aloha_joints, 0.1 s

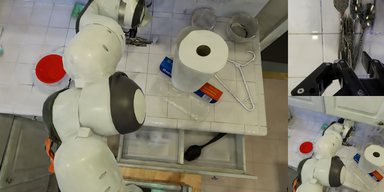R joints 21 52 -24 -76 24 125 84, 746 67 69, 2 4 -100, 100 1 2, 32. Camera 227 -34 860, 26 3 -97, 10 -100 0
[0.375, 0.899, -0.419, -1.322, 0.421, 2.180, 1.471, 0.36]

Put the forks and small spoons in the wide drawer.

[0.369, 0.956, -0.439, -1.236, 0.394, 2.126, 1.515, 0.36]
